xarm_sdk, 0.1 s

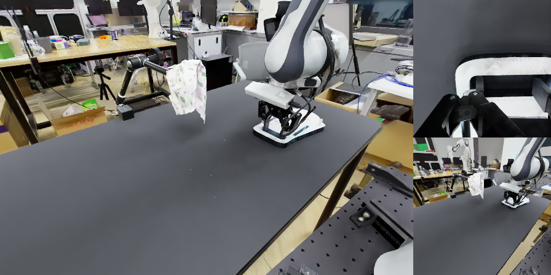R 440 -194 20, 1 -1 -100, 100 8 0, 62. Camera 86 308 384, 69 -46 -55, -56 -83 -1
arm.set_servo_cartesian([439.9, -194.4, 20.3, 179.7, 0.6, 94.3])
arm.set_gripper_position(604)

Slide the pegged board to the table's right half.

arm.set_servo_cartesian([438.0, -217.9, 20.0, 179.8, 0.0, 95.2])
arm.set_gripper_position(608)
